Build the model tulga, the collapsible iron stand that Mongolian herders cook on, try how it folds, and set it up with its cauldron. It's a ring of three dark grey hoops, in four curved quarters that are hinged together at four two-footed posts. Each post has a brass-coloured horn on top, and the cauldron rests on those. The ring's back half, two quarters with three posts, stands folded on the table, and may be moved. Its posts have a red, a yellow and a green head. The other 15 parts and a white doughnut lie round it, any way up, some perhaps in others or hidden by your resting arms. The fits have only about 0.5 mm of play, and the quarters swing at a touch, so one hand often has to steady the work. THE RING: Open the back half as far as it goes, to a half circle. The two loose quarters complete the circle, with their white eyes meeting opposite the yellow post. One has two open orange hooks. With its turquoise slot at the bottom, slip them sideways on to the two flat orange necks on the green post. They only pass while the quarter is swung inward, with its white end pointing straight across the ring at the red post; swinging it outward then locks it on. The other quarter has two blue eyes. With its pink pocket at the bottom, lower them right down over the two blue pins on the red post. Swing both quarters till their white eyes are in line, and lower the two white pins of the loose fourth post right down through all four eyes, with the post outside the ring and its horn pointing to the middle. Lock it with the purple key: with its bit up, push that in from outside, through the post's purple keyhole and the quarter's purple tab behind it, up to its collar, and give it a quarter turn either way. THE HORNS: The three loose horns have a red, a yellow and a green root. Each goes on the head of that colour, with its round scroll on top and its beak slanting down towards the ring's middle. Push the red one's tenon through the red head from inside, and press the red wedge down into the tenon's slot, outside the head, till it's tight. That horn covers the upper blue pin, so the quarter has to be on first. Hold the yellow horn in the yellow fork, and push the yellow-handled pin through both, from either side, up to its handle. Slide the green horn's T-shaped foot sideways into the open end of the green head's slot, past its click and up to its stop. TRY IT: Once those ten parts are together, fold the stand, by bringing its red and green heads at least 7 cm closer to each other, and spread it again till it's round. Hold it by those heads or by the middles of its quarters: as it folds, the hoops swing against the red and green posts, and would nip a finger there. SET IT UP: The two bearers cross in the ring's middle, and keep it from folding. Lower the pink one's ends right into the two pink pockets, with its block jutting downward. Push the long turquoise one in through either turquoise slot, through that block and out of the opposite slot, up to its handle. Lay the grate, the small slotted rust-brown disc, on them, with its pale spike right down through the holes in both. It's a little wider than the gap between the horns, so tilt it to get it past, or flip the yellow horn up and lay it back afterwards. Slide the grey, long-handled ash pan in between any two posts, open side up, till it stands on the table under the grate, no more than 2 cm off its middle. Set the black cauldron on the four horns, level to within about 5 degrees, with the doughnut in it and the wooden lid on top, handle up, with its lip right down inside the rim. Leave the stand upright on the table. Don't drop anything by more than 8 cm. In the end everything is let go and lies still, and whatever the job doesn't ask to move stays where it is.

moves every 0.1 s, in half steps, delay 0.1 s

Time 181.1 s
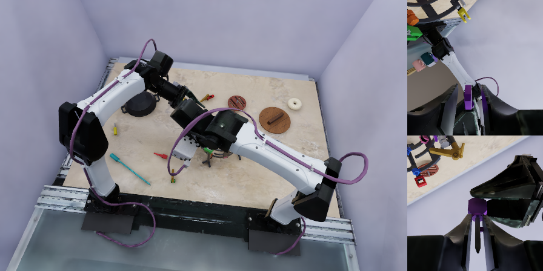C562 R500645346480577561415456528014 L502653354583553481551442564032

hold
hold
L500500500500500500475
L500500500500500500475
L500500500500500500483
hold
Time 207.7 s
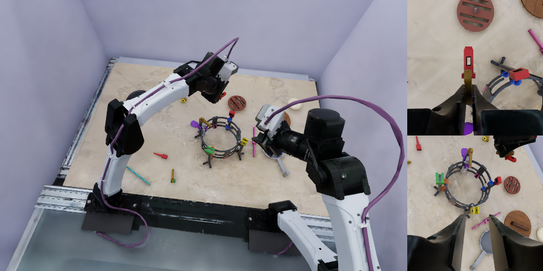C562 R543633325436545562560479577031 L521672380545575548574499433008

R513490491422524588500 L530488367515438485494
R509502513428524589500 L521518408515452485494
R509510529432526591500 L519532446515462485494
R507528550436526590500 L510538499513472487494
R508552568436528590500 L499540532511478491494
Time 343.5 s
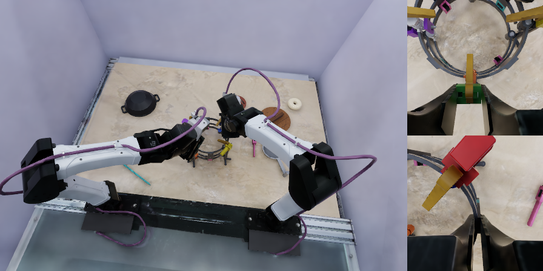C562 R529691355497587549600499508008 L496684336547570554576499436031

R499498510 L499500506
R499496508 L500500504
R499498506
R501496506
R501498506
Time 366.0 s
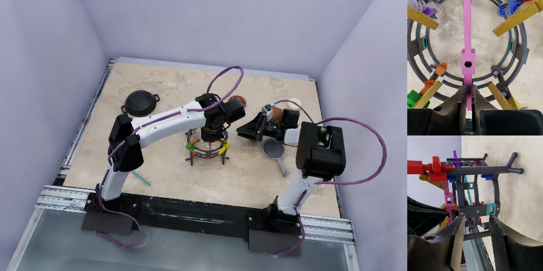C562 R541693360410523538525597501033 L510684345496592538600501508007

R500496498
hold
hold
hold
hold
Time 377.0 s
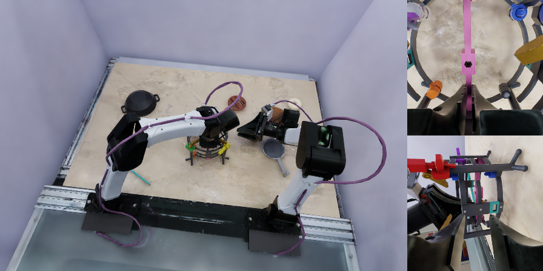C562 R541692360410522537524597500033 L508700345496592538600502505016

L500500498498500498494
L498492496498500500494
L497484494498500500495
L495476490
L495468488496502502500
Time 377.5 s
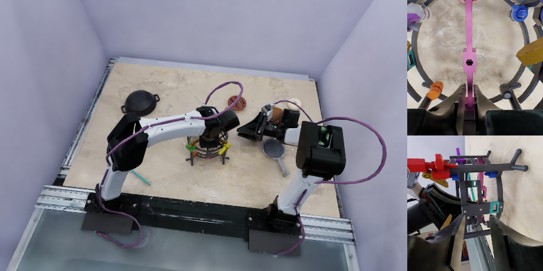C562 R541692360410522537524597500033 L508700345496592538600502505011

L493450491
L493432491496500502500
L495416490
L493410489
L489410485
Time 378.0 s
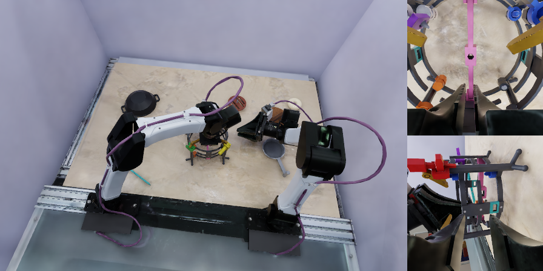C562 R541692360410522537524597500033 L508692346496592538600502506011

L486414481494500505500
L464410475490492503500
L441408471488484503500
L398418459480472502500
L365408454478460496500
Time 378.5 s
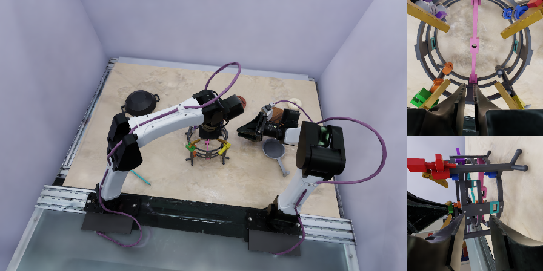C562 R541692360410522537524597500033 L505681344491593535599505511011

L339408455477452488500
L325424450477448488500
L326464444475450486500
L336496443473452486500
L342528446474456484500
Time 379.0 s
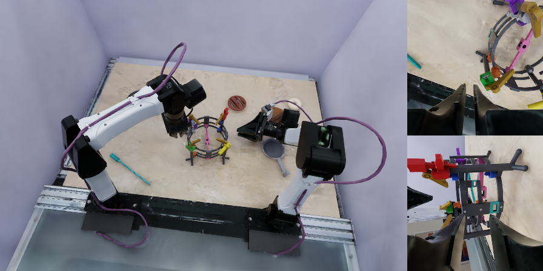C562 R541692360410522537524597500033 L472671339487597522591502542011

L355542455478458480500
L368562462484462477500
L379572469490468475500
L387588474494474474500
L392596480498476476500
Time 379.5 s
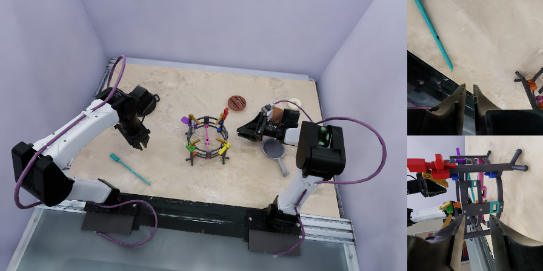C562 R541692360410522537524597500033 L441684331489599506571503570011

L408596484500480478500
L420594487502484480500
L447576487501490484500
L464562485499494486500
L487532495503502488500
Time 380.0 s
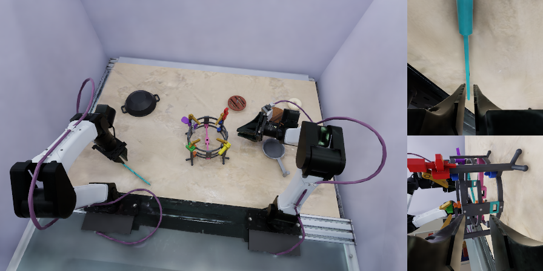C562 R541692360410522537524597500033 L422703325495600499555504584011

L502514498503506490500
L508502501503508492500
L512498499501508492500
L512496495499506492500
L511496493499506492500
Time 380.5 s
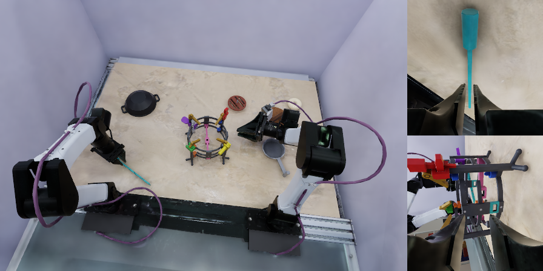C562 R541692360410522537524597500033 L421705326496600501555501583011

L509496493499504492500
L507498493499504494500
L503498494
L501498494
L500498496
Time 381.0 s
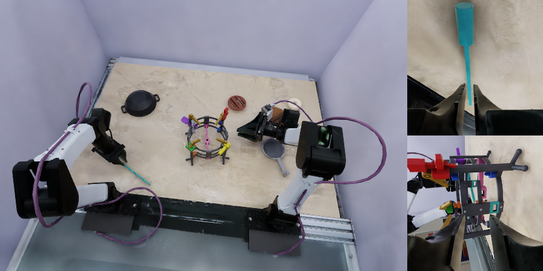C562 R541692360410522537524597500033 L423705326500600501558499582011

L500498496
L500500496
hold
hold
hold
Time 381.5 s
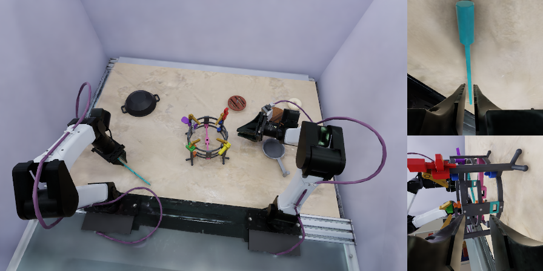C562 R541692360410522537524597500033 L423705326500600501558499582011

hold
L502514498500498502520
L504526496502498502521
L506536495504498502515
L507536505508498503500
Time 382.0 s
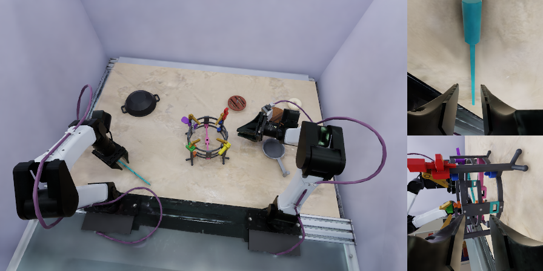C562 R541692360410522537524597500033 L423708322500600498557502582032

L506526518510498503500
L504514524512500503500
L500506526510498503500
L500502522508498503500
L500502518506498503500
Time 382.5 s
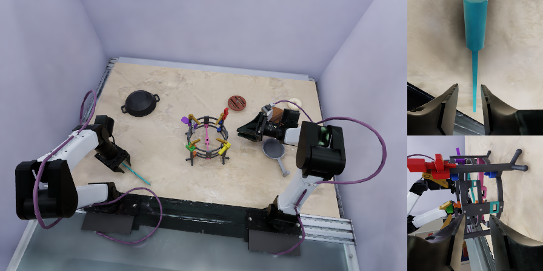C562 R541692360410522537524597500033 L424711322500600500557500582032

L501508514506500503500
L501514514506500503500
L501514510
L501514508
L503516508
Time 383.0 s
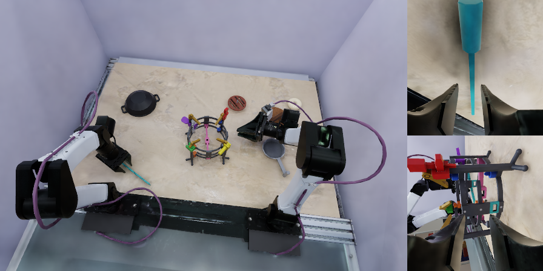C562 R541692360410522537524597500033 L424712323500600501557499582032

L505520506
L505522506
L501516508
L499510510
L499504510
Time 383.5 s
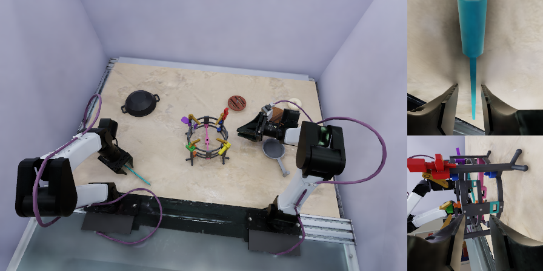C562 R541692360410522537524597500033 L425715322500600501558499582032

L499504510
L499504508
L499504506
L498502504
hold
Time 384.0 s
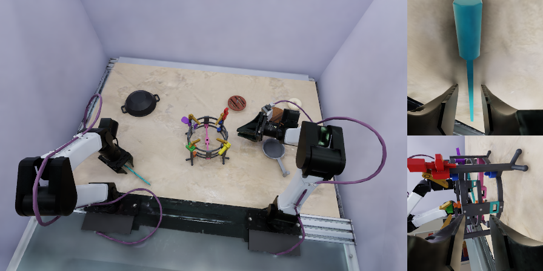C562 R541692360410522537524597500033 L425715323499600502557499582032

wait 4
L498502504
hold
hold
hold
L498502502500498500469
L498502504500498500469
L501502506502500500480
L498502500
L498502498
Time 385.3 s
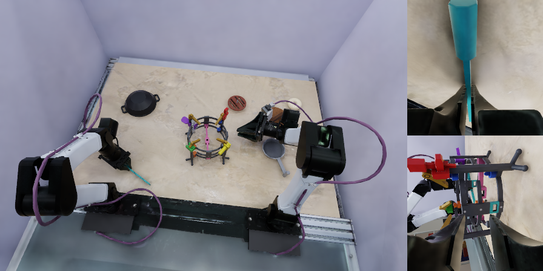C562 R541692360410522537524597500033 L425715324500600503557498582006

L498502496
L498502498
L498502498
L498502498
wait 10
R494492501503502488507 L497482488494500501496
R488484501504504476507 L498462480490500501496
R474446506516508456505 L509436491498508498496
R465404513533508441500 L523410510508516495496
R454360524552506431500 L552384543531534489496
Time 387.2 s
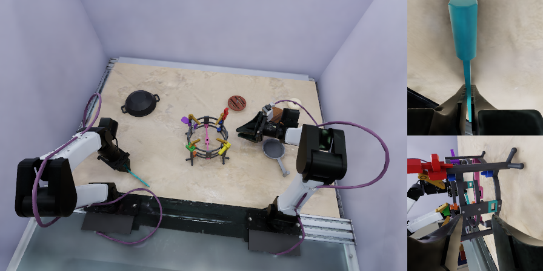C562 R539690359413530539533594500039 L425712322499600500558501582006

R455340532561508426500 L578370559543550486496
R459340534562514428500 L599362567551564483496
R463348530558520430500 L609358572557572483496
R467350529558524434500 L616358576561576484496
R471344529560528438500 L618358579565580484496
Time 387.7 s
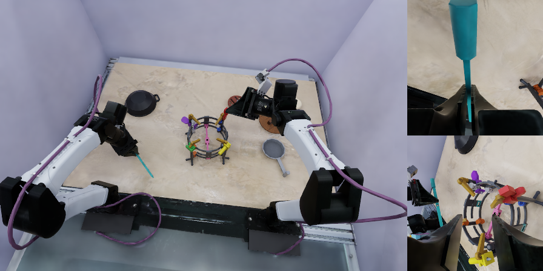C562 R526655364429542557567565536039 L442689334510596528583477551006

R471336529563530444500 L624354585573582483496
R472326527566532450500 L629352592579584483496
R474332521563530460500 L633352592583586482496
R478340518557528469500 L637350594587586482496
R483374516544524478500 L637348594591584481496
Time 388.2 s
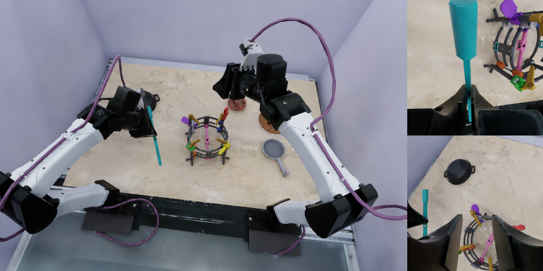C562 R514624367444531577582530548039 L463670347535580549592462496006

R485402515533522483500 L641344591595584481496
R493446513519516488500 L641344587600584479496
R499472508509510493500 L640340583604582476496
R507482505506508497500 L638342579606580476496
R506480503506506499500 L639338573608578474496
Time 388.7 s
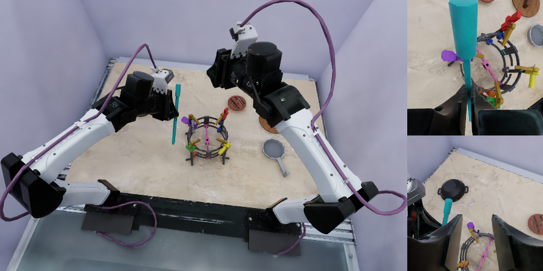C562 R511614368450525583586519547039 L484657361563555555576470443006

R504478504506506499500 L629346566602570472496
R504478504508506499500 L616356555596562473496
R504478504508506499500 L588380540578548477496
R502478504506504499500 L569398530562536478496
R500480502506502501500 L548406516546526482495
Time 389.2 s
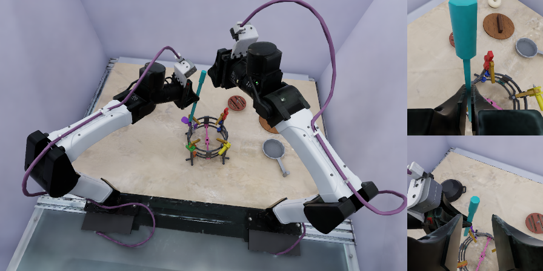C562 R511613368452525584587518545039 L501651372581533548553491416006

R498486500 L535408509539518482495
L527406508537514483495
L523406510535512483495
L521406510532510481495
L519406510532510481495
